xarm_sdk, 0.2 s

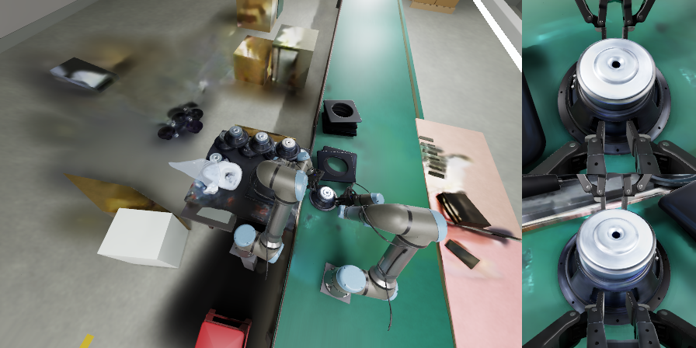R 498 -176 22, 16 59 -79, 96 -26 0, 31. L 540 -30 30, -13 -52 -84, -97 26 -1, 32. Camera -263 91 1304, 51 19 -84, 37 -93 1
right.set_servo_cartesian([497.6, -175.8, 21.8, -180.0, -37.5, 74.7])
right.set_gripper_position(305)
left.set_servo_cartesian([539.5, -29.7, 29.9, -179.5, -32.6, -105.3])
left.set_gripper_position(306)

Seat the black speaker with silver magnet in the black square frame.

right.set_servo_cartesian([499.8, -170.7, 15.0, -180.1, -37.4, 74.8])
right.set_gripper_position(308)
left.set_servo_cartesian([537.6, -35.2, 22.2, -179.6, -32.7, -105.4])
left.set_gripper_position(308)
